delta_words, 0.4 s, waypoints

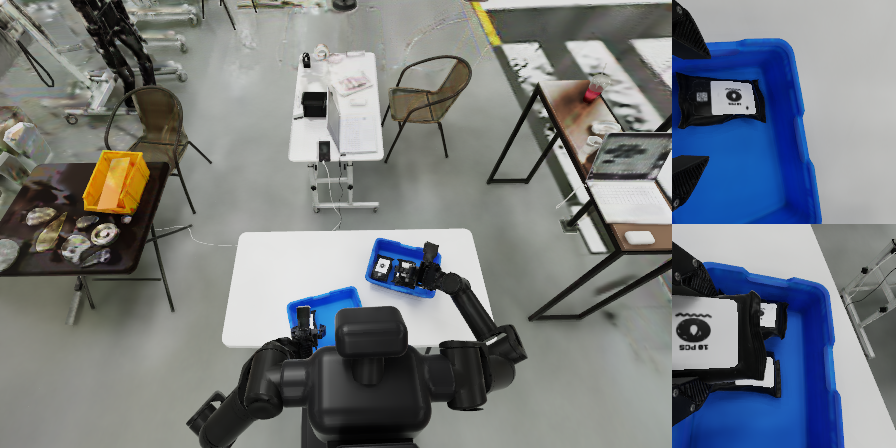R 259 1361 637, -21 86 47, 93 33 -19, 59. L -139 1387 412, -2 84 54, 100 -1 5, 84. Camera 1540, -2 84 54, 100 2 0

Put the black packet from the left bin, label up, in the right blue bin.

R right 82 down 38 away 32 tipnear 3 cw 6 tipright 22 close 42 L left 5 down 14 near 6 ccw 2 tipleft 12 close 1
